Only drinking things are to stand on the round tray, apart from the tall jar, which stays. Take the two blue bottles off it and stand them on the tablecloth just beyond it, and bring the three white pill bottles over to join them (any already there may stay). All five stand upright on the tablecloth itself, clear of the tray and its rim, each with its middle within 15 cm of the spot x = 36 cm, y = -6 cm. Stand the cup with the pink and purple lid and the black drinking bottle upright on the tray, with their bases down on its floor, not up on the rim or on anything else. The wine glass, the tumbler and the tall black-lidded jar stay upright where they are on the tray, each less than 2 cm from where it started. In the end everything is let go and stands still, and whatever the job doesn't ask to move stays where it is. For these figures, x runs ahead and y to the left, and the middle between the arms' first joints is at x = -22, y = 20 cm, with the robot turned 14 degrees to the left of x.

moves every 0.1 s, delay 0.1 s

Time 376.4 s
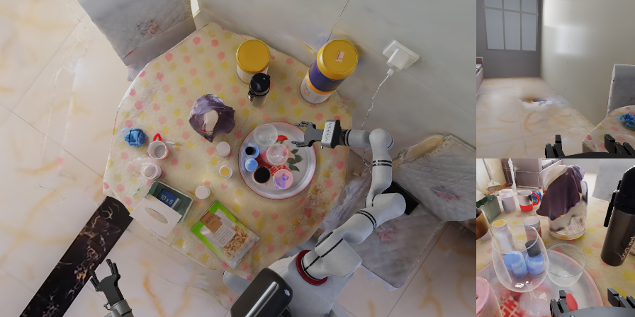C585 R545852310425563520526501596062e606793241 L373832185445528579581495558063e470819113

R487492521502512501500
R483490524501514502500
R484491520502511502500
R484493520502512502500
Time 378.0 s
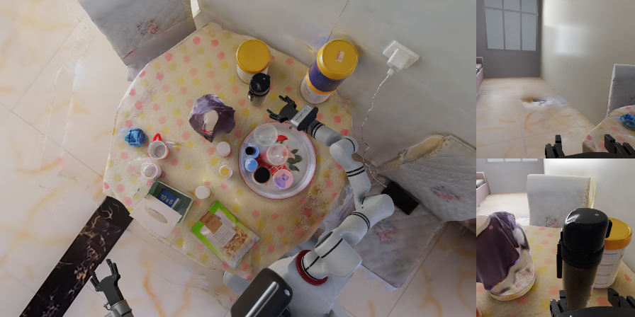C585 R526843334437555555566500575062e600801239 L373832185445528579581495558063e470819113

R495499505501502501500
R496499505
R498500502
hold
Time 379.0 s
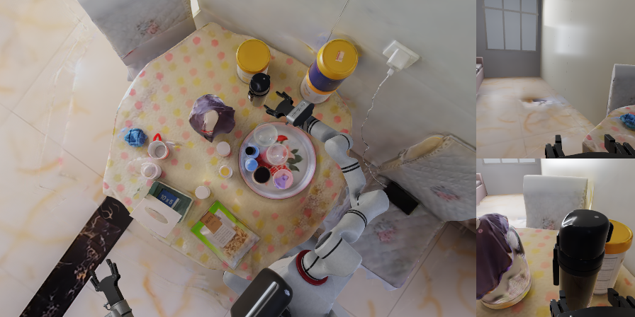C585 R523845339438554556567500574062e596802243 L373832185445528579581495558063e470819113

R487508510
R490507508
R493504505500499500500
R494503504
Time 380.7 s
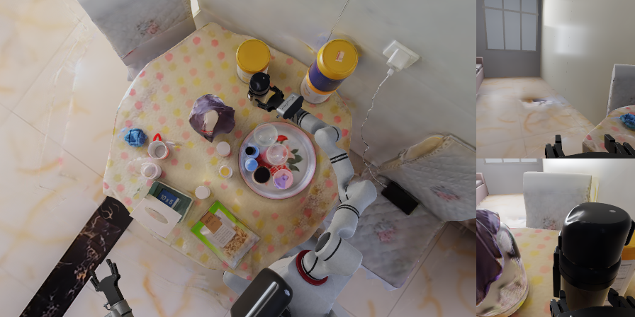C585 R516851345437554556566500575062e588803249 L373832185445528579581495558063e470819113

R500500499500500500460
R500500499500500500460
hold
hold
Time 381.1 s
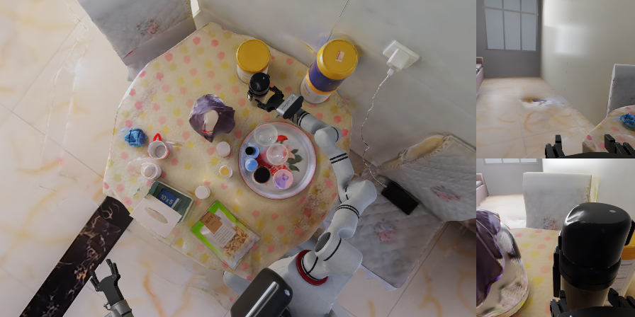C585 R516851345437554555566500575062e588802249 L373832185445528579581495558063e470819113

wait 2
R502493499
R503485498500499500490
R514481493501495499490
R524480487501492500490
R519488492500496501490
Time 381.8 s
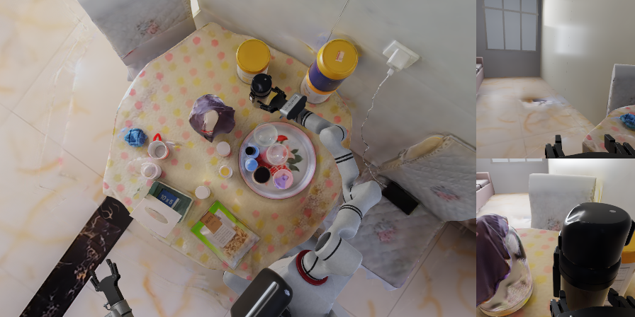C585 R519846342434555552562500579062e592800249 L373832185445528579581495558063e470819113

R517490490500495501490
R522489483500492500490
R530486483499492501490
R528488480500491501490
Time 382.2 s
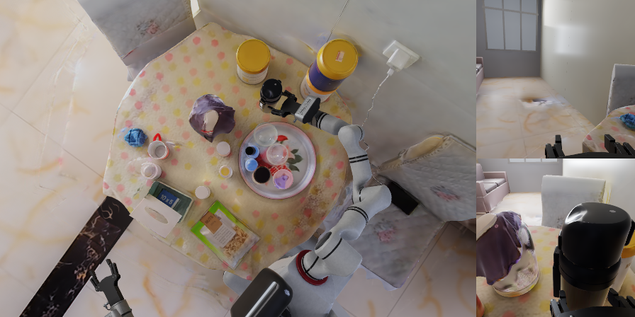C585 R528842336429555545553500585062e598797247 L373832185445528579581495558063e470819113

R527488479500491501490
R527490478499491500490
R526491478500492500490
R524493476500491501490
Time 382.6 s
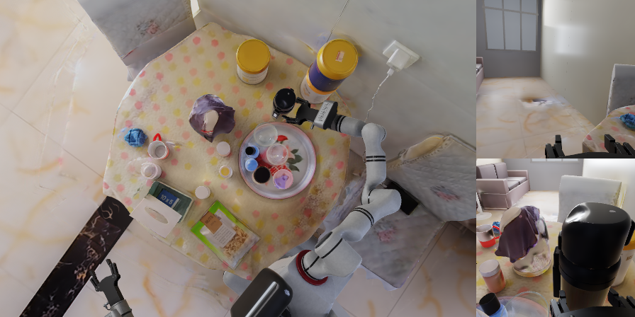C585 R539838327424555534541500591062e603792245 L373832185445528579581495558063e470819113

R525495474499491501490
R524495474500492501490
R522495473500492501490
R523497472500492501490
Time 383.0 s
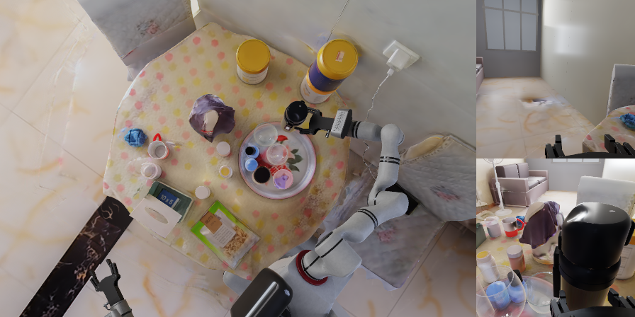C585 R551837314419555523527500596062e607788244 L373832185445528579581495558063e470819113

R520496471500491501490
R517497469499490500490
R515498470500490500490
R509501468500490500490
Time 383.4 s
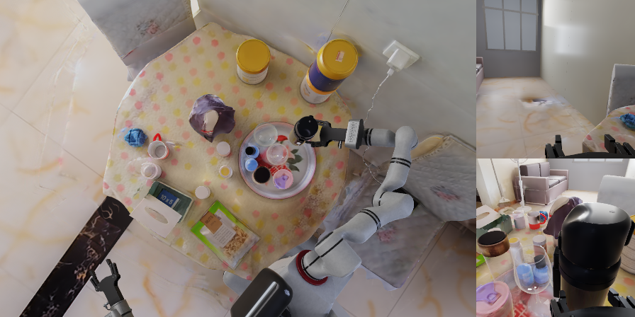C585 R558836304417555512515500599062e609785244 L373832185445528579581495558063e470819113

R503504465499489501490
R501505465500488501490
R498508468500489500490
R496510471499490500490
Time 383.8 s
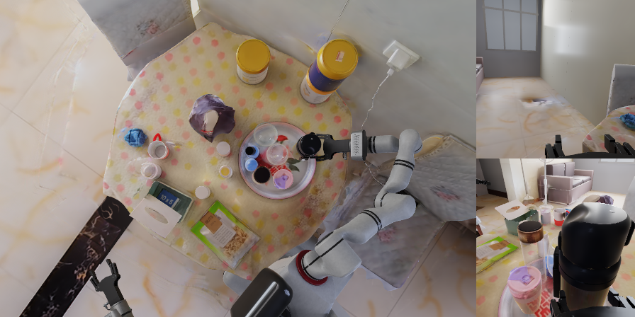C585 R560838290416555499498499600062e610785243 L373832185445528579581495558063e470819113

R496509476499492501490
R497511485500495501490
R497512492
R497512495499499500490
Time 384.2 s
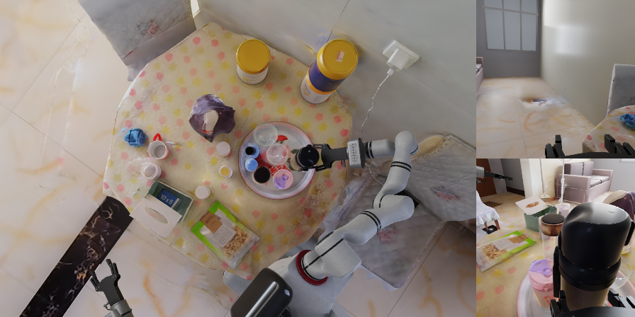C585 R559843281417554490488500599062e609787242 L373832185445528579581495558063e470819113

R498507498
R499506500
R499506500
R499507500
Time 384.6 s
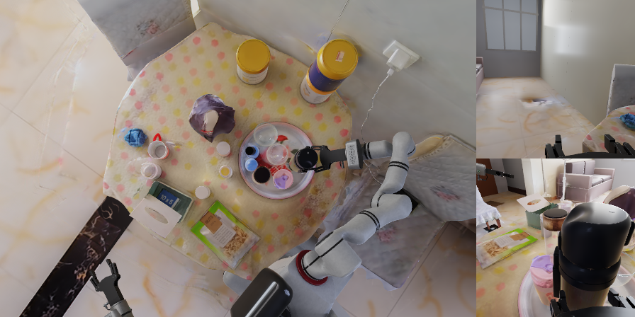C585 R558846281417555489488500599062e608788242 L373832185445528579581495558063e470819113

R499507500
R499507500
R498506500
R498503500
